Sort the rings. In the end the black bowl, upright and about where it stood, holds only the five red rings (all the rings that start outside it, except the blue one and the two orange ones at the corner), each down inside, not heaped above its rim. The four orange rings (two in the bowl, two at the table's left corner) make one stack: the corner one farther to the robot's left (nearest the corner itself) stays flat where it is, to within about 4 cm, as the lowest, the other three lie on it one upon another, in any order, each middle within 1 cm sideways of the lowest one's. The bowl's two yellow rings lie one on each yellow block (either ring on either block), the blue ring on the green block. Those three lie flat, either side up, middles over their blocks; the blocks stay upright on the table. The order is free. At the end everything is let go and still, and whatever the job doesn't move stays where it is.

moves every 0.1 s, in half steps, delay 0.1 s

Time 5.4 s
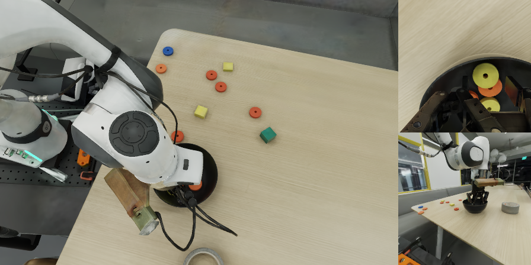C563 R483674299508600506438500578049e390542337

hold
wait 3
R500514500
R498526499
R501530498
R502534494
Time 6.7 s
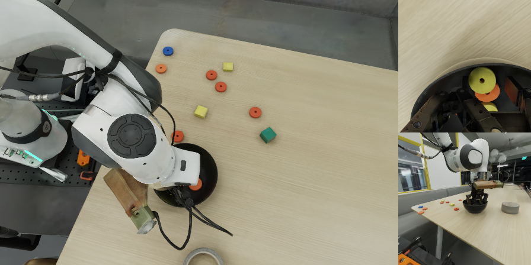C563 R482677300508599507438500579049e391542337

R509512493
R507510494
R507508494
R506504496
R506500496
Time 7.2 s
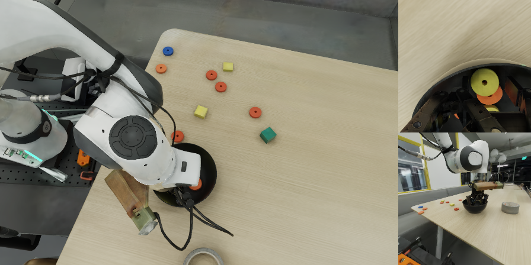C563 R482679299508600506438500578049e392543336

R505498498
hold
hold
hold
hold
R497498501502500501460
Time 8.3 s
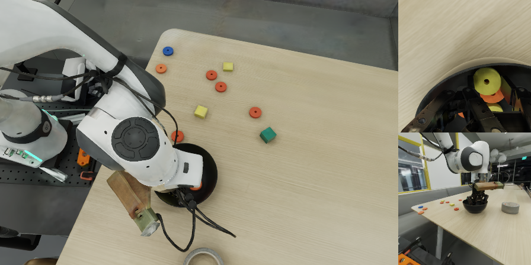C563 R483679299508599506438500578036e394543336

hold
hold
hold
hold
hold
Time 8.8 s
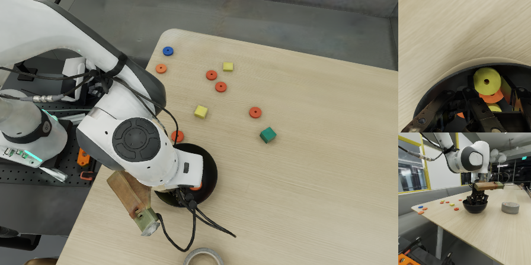C563 R483679299507599507438499578036e393543336

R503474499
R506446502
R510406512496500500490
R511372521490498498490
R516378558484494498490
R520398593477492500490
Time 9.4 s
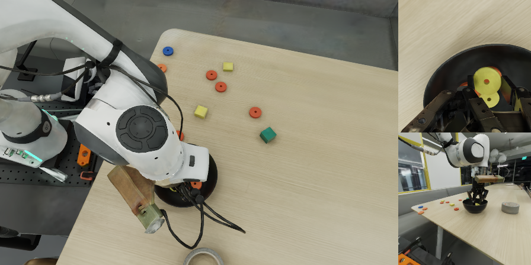C563 R486666301506600505436500577036e389542338

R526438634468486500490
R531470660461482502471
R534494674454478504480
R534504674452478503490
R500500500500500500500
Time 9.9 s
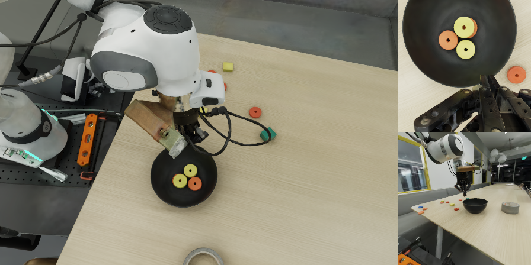C563 R493658330504598483426514565000e383540343

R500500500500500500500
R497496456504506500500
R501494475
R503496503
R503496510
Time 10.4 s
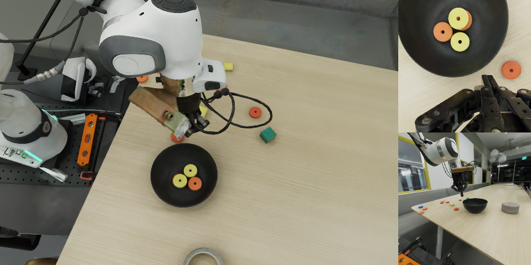C563 R492659329503598483426514566000e383541344

R503496510
R498498482505498498540
R492500454509498499540
R481504405519498501540
R472506365526498504540
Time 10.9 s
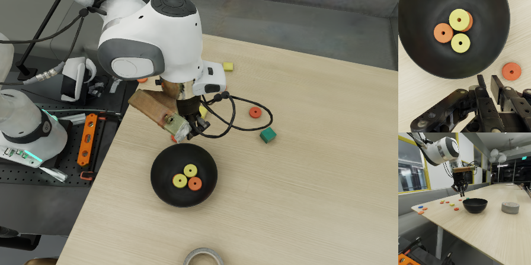C563 R491659325503599486425511565020e384541343

R474520366526498504535
R478534384523498502526
R492558433515498501518
R501578468507498503509
R511578489
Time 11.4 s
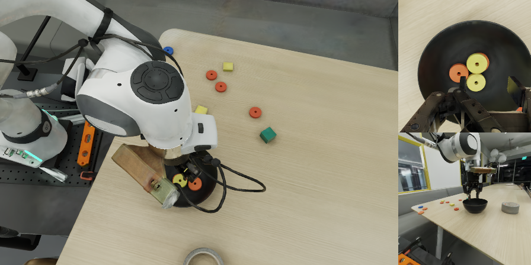C563 R486663305501600500425501566055e386541339

R512572496
R512554496
R511540498
R509522499
R509512499
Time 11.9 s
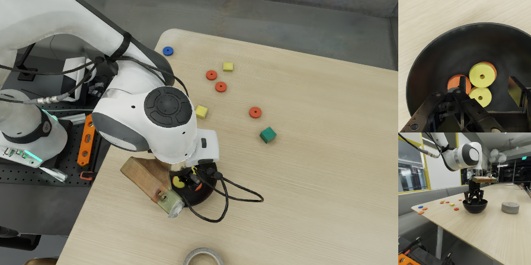C563 R486674304498600500425498566055e394543338

R508506501
R508504501500500494500
R508504501
R506504500
R504504501
R499506502
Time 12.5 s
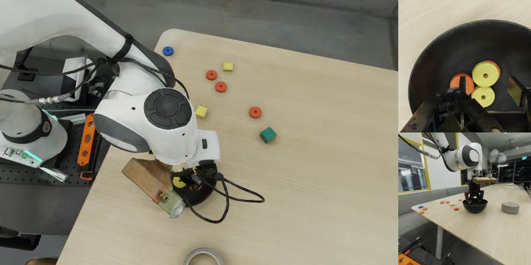C563 R487675304500600501424500566055e395543338

R497504501
R497502501
hold
hold
hold
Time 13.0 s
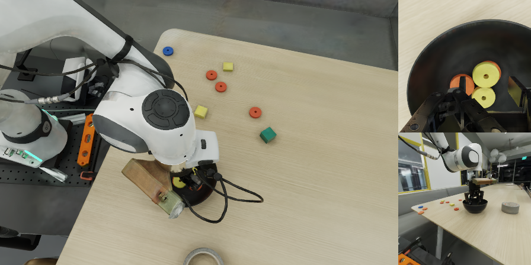C563 R487675305501600501424500566055e395543338

R496506499
R493514495
R493518495
R494520493
R497516492
R498510493
R498504493
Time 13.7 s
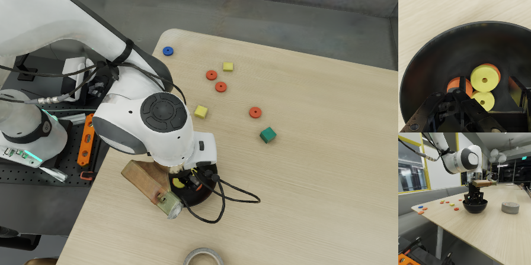C563 R487678305501600501424500565055e396543338

R498502493
R498500493
R498500493
R500500494
R500500496
hold
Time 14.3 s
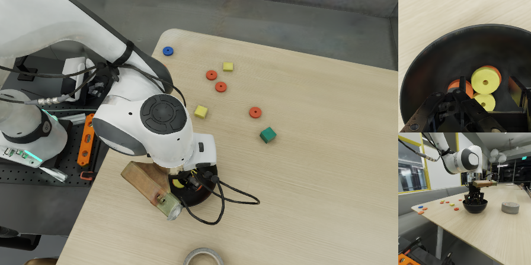C563 R486678304501600501424500566055e396544337

hold
hold
R501502498499500502460
R501502498499500502460
R501502498499500502460
R503500499499500502460
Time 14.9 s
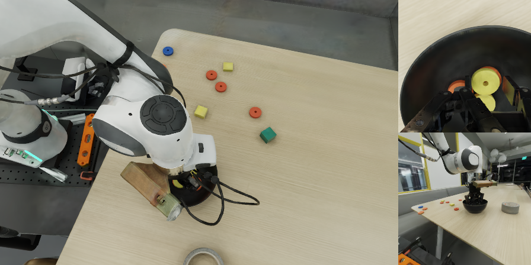C563 R486678304501600501425500566039e396544337

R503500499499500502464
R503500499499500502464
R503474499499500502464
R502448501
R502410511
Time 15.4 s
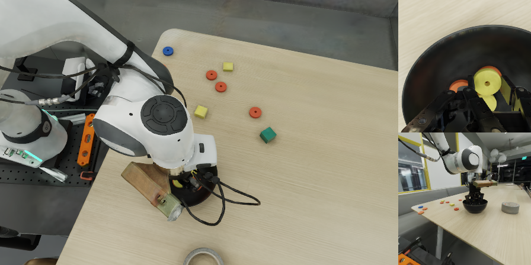C563 R487677304501600501425500566036e395543338

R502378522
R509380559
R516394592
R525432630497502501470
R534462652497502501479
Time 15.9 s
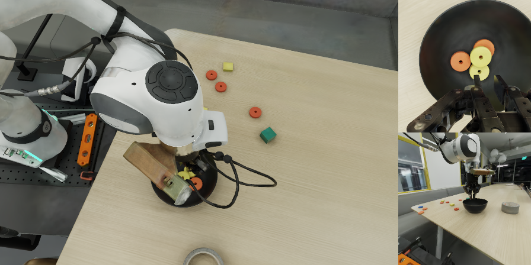C563 R492660314502600502424500565011e389542340

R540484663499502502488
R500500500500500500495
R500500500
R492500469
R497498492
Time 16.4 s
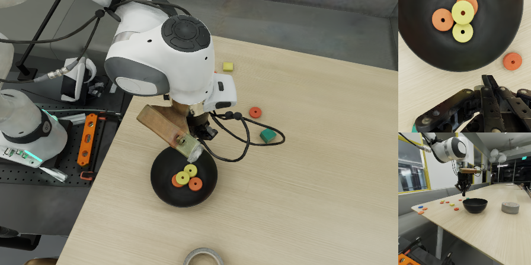C563 R496659327502600502423500564000e388541342

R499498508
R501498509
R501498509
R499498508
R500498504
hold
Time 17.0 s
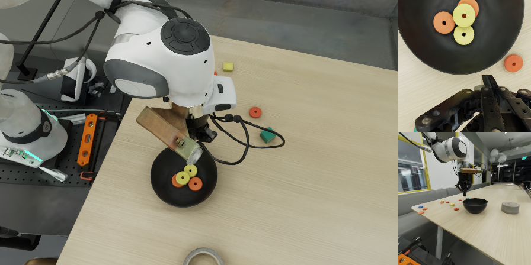C563 R496659327502600502423500564000e388541342

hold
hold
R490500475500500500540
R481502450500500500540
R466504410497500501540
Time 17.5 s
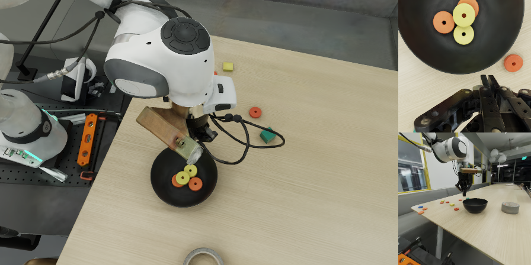C563 R496659326502600502423500564007e388541342

R452508379497498503540
R450526384496498505535
R454542403496496505527
R466564442494496504518
R481580467495494502509
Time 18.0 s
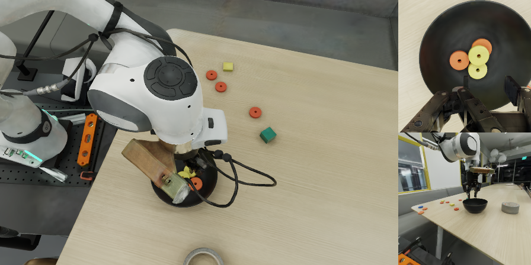C563 R489663307501600502425499566055e389542339

R489578483496494500500
R492568488496494500500
R494550489
R495536492
R497522492
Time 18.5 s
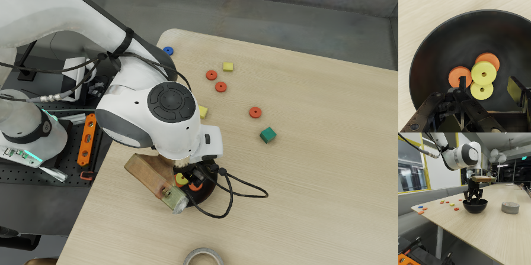C563 R489674306499600501424499565055e395543338

R496514494
R494508493
R494506493
R494506493
R494506493
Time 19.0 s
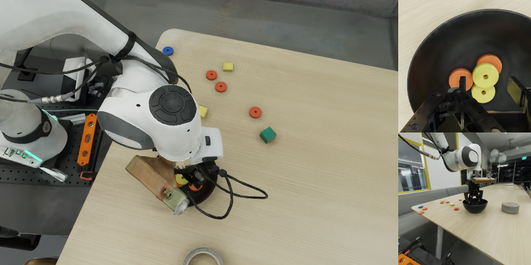C563 R489675306500600500424499565055e396543338

R493506495
R493504495
R495502496
hold
hold
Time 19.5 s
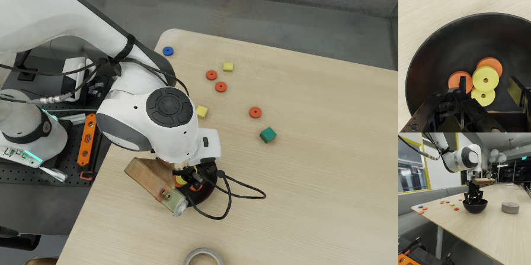C563 R488676305500600500423500564055e396543338

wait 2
R500504500
R500512500
R500516500
R500520500
R500518500
R502514501
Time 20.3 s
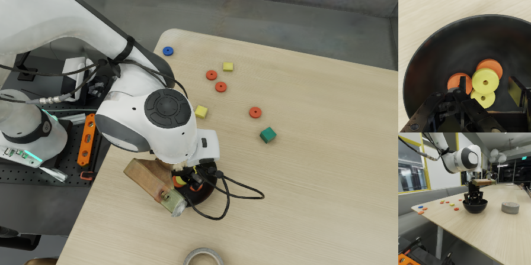C563 R488677305501600500423500564055e396544338

R502510501
R504508500
R504506500
R504506500
R504504501
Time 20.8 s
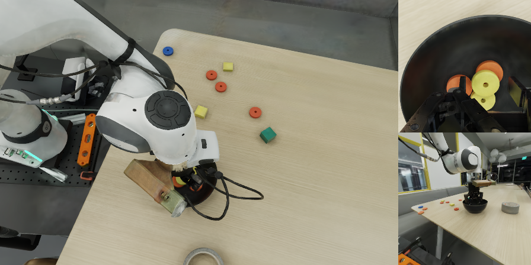C563 R487678305500600500423500564055e397544338

R504502501
R504500501
R504498501
R504498501
R504498501
R504498501
R504498501
hold
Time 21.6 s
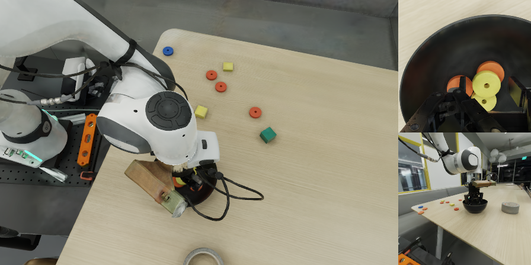C563 R488678305500600500423501564055e397544338

hold
hold
hold
R499500502501500503460
R499500502501500503460
R499500502501500503460
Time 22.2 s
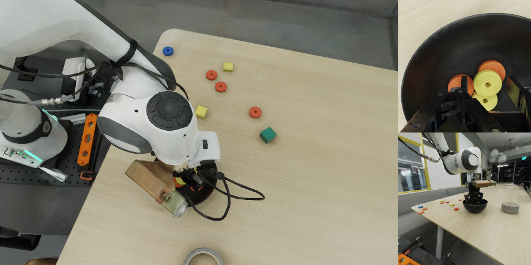C563 R488678305500600500423501564047e397544338

R497500501501500503460
R497500501499500502463
R497500501500500500463
R497500501500500500463
hold
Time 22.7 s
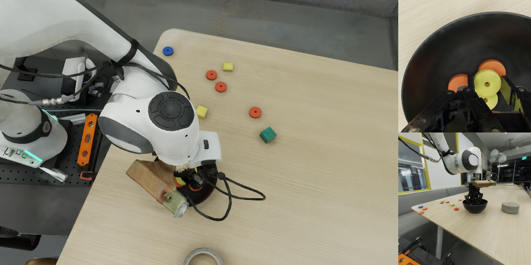C563 R488678305500600500423500564036e397544338

hold
R497474501
R497448501
R502410511500502500490
R505378519
R514382553499508497490
R521398579497512497490
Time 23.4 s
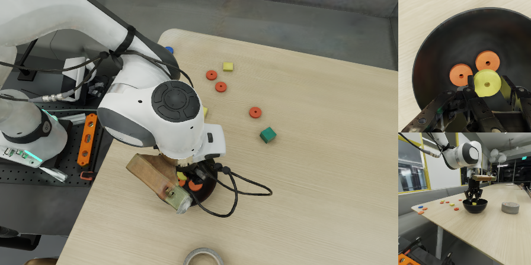C563 R490669307499600502423498564036e394543339

R533436615494518498490
R541466638494522500490
R548490649493526502490
R552500650495530502490
R558506646495532502490
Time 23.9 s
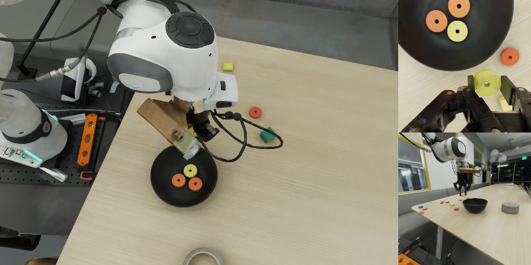C563 R497658332500600502430499571036e390542343

R563510642496534500490
R568510642496534500490
R572512643496534500490
R573512644496534500490
R575512644496534500490
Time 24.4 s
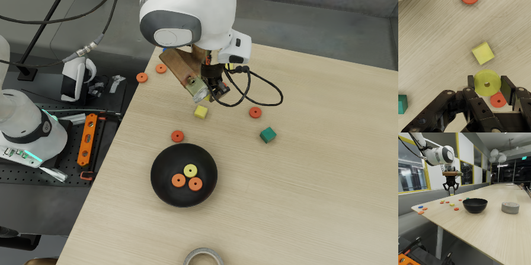C563 R507659363500600502444498582036e398544348

R575512644493532502490
R578510643493530502490
R576510632491526501490
R574510620492522499490
R564510591492518499490
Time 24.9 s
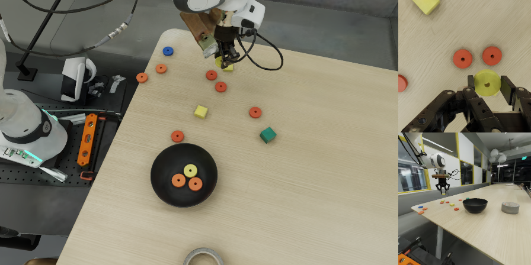C563 R518661396499600503459497591036e412551355

R556508566492514499490
R542504531493510497490
R532500506493508497490
R523498491493506497490
R516496485493504497490
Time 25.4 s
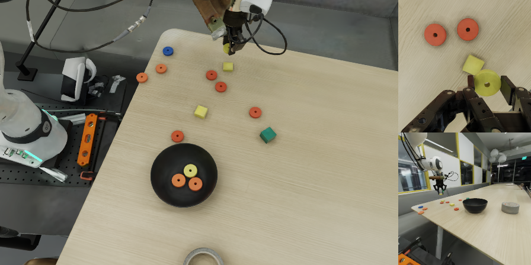C563 R523662407498600504462496593036e419556359

R515496484491504496490
R513496483491504496490
R509498486493504497490
R505500491
R503502497
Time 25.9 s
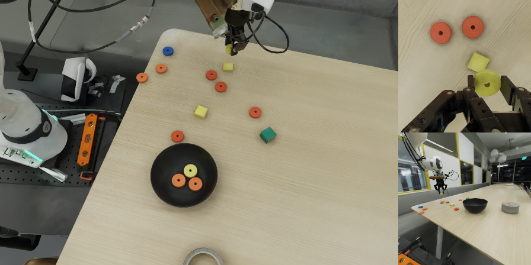C563 R524662405500600500464499593036e420556360

hold
hold
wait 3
R496524499
R494548500
R494570500
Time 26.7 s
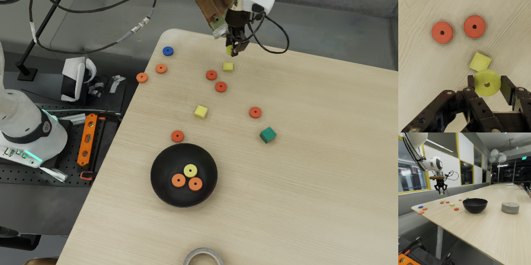C563 R525663405499600499464500593036e421557360

R496582500
R496574499
R498562499
R498542499
R498528499
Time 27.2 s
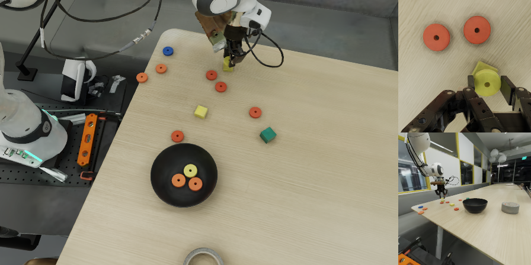C563 R524676404497600499464500593036e425560361

R498516499
R498508499
R496504499
R496502499
R496502499
R496502499
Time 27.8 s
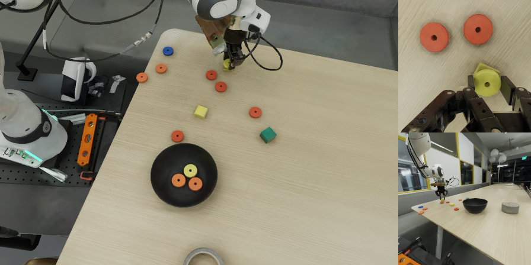C563 R524678405498600499464500593036e426561361

R494502498
R493500497
R493496495
R493496495
R495496496
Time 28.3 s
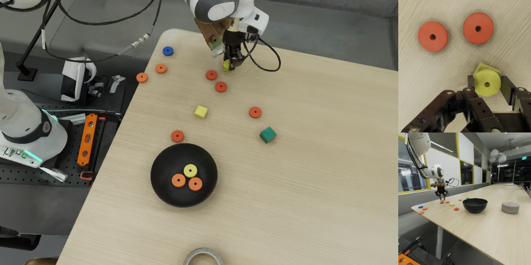C563 R524679405500600500464500593036e425561361

R496496499
R500496500
hold
hold
hold
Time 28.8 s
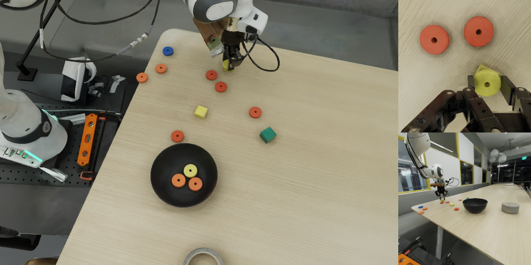C563 R524678404500600500464500593036e425560361

hold
hold
R502500501502500501530
R502500501502500501530
R502500501502500501530
R502500501502500501522
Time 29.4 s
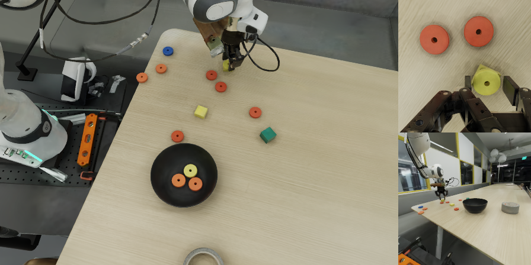C563 R524678404500600500464500593052e424560361

R499474497502500501513
R498450493502500501505
R483432459
R467424425
R443434380500502504490
